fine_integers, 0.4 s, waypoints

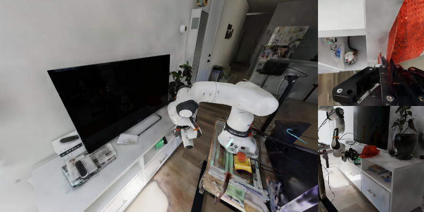R 374 -280 197, 43 -90 7, -7 4 100, 7. Camera 163 674 958, 41 -74 -53, -87 -50 2
37446,-28005,19688,14874,2954,3955,673

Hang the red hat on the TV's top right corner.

37339,-30095,30342,13157,1764,8208,0
